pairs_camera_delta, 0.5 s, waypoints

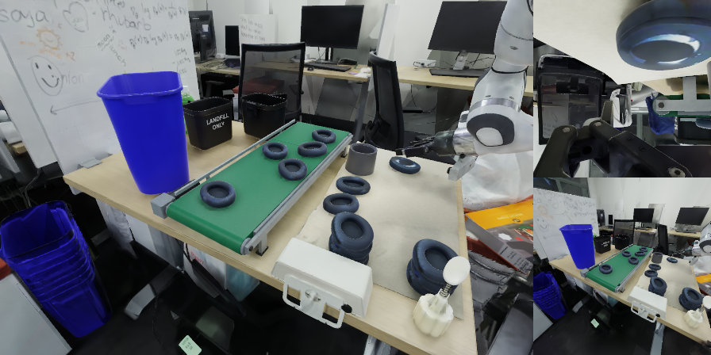R 469 -98 909, -53 3 85, -79 33 -51, 89. Camera 465, 0 -85 -53

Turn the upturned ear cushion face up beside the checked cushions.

position x=+38 y=+16 z=-49 rotation rx=-8.6 ry=+3.7 rz=-4.1
